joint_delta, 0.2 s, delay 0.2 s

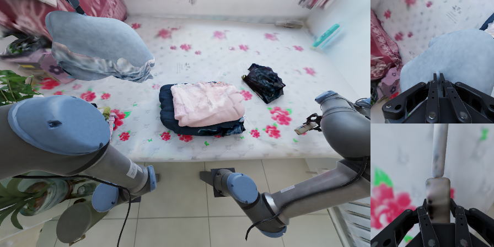R joints -144 -136 -65 -69 90 14, 345 -1008 52, 0 0 -100, -93 -36 0, 51. L joints -73 -108 -43 -98 85 58, 675 354 557, 37 2 -93, -62 -74 -27, 9. Camera 91 -26 761, 40 -5 -92, -5 -100 3

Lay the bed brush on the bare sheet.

R467477512511500497459 L500500500500500500491
